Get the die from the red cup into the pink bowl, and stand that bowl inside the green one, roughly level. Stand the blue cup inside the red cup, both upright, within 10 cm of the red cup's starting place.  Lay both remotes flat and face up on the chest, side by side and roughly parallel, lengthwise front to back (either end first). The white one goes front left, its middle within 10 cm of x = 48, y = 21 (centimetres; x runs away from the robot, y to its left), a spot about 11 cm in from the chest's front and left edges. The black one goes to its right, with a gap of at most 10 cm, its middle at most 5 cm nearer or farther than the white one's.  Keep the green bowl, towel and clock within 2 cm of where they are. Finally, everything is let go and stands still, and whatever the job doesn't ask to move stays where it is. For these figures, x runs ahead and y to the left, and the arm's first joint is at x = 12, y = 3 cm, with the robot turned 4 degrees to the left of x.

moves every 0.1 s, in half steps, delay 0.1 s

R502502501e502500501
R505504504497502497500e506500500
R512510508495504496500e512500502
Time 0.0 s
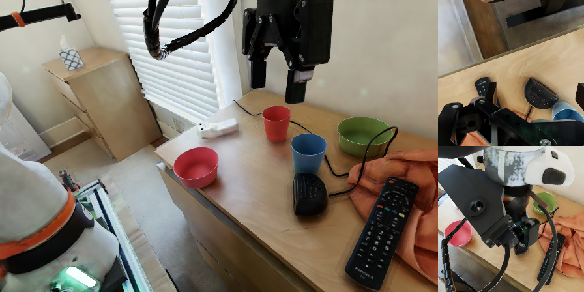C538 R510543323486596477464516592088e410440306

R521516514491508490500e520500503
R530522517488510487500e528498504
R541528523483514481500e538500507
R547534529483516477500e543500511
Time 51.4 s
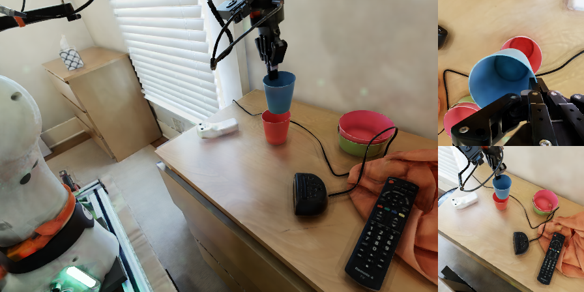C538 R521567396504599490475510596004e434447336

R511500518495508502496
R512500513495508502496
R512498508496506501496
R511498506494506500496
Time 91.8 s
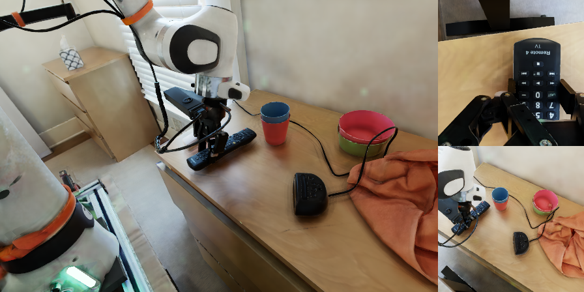C538 R471607374472594479446503584050e439450338

R494510511506500500490
R495508509506500500490
R493506508506500502520
R493504508506502502520
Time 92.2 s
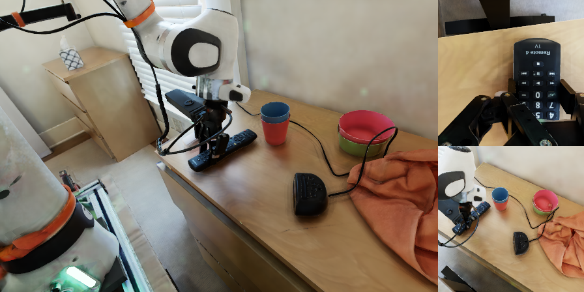C538 R472608375473594479445503584050e440450339

R493504508506502502520
R494504504504500501515
R494504500502500501506
R494504498
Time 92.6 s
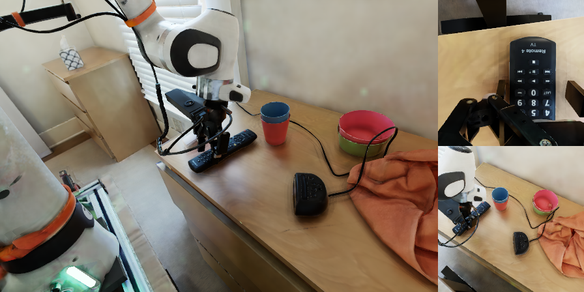C538 R471608376472594481446500584071e440450339

R494504498
R497502497
R497500497
hold
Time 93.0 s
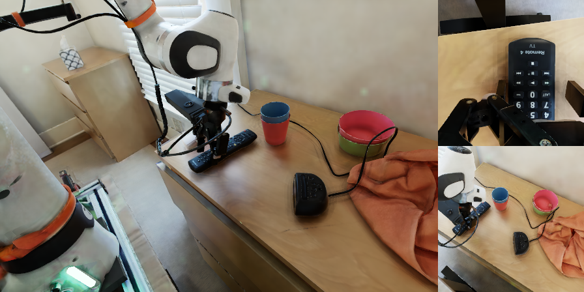C538 R471609376472594482446500584071e440450339

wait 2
R509468505
R518440510
R529402519500500500508
R536370519499500502508
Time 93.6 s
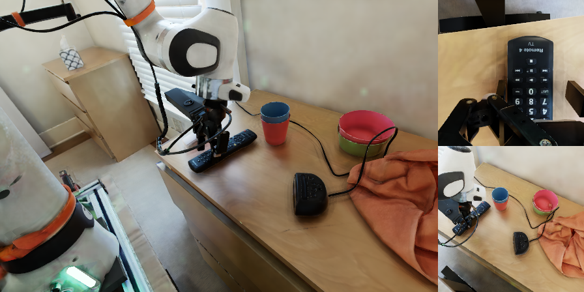C538 R472607377472595483446500584071e439449338

R543346517497500501516
R546334514496500501509
R535374502494498500508
R522420491492500499500
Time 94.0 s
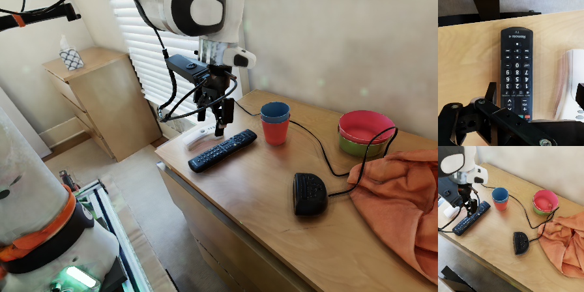C538 R477588383471595486446496584088e433445330

R511464481490500499500
R508486477488500498500
R508492477487500500500
R508492477487502500500
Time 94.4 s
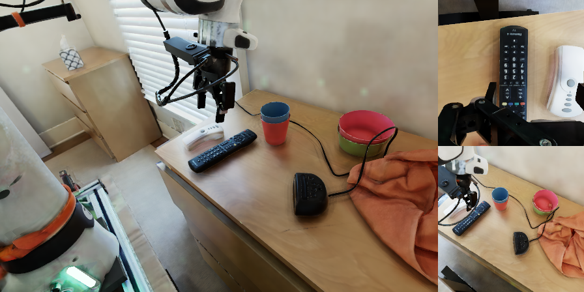C538 R478582383472595485445497584088e430444326

R508492484492502499500
R509492493
R505494498
R502496501
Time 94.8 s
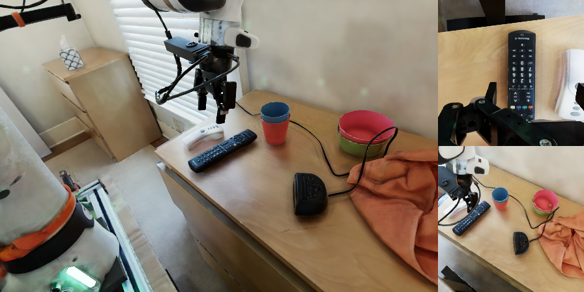C538 R479581381472594482446500584088e430444326

hold
hold
hold
hold
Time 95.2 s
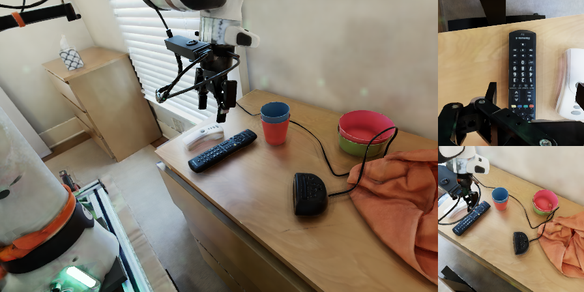C538 R479580381472594482446500584088e430444326

hold
hold
hold
hold
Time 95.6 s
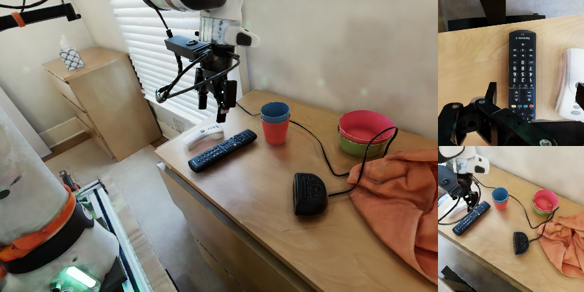C538 R479580381472594482446500584088e430444326

hold
hold
hold
hold
